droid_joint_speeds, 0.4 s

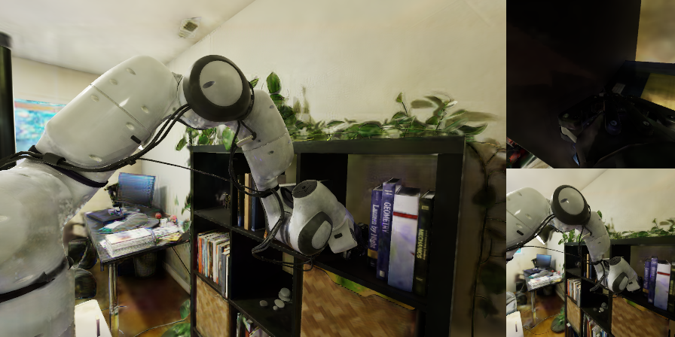R joints -20 39 -1 -112 -3 202 92, 733 -262 22, 72 -24 -65, 61 -21 76, 0. Camera 12 -453 327, 72 69 -7, 69 -72 2

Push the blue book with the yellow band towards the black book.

[0.06, 0.01, -0.06, 0.01, 0.06, -0.01, 0.00, 1.00]
